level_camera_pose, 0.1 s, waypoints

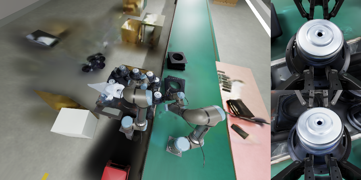R 349 1213 654, -50 81 32, 53 0 85, 32. L 244 1210 722, 47 83 -29, -53 1 -85, 32. Camera 1304, 1 84 55, 100 -1 0
R587803414450581532553500585032 L561802430547583471447501415032

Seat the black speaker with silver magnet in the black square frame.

R578803416450581532553500585032 L552802431547583471447501415032
